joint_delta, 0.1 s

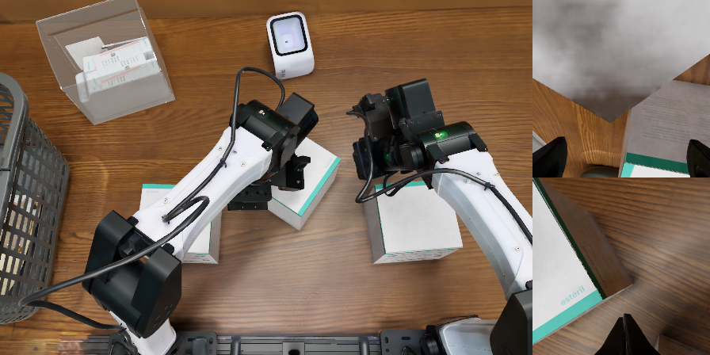R joints 14 89 65 -45 -17 0, 332 -115 150, 29 37 -88, 36 -90 -26, 0. L joints -36 107 88 -77 -19 48, 291 102 145, 12 32 -94, -99 -5 -14, 73. Camera 30 24 915, 33 3 -94, -1 -100 -4

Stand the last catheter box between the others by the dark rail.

R570386386573699516500 L607575633435655746502
